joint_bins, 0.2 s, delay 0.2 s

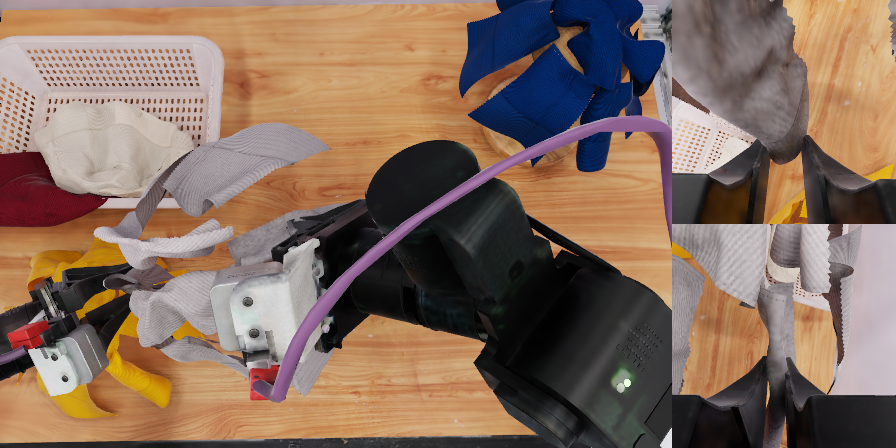R joints 48 92 112 -54 -19 -57, 270 32 379, 28 80 -54, 80 12 59, 12. L joints 10 55 45 -33 66 72, 263 211 238, 46 -85 -27, -82 -29 -49, 23. Camera 149 1 823, 28 0 -96, -2 -100 0

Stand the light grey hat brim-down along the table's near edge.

128 128 127 129 128 128 0 128 129 130 126 128 129 0
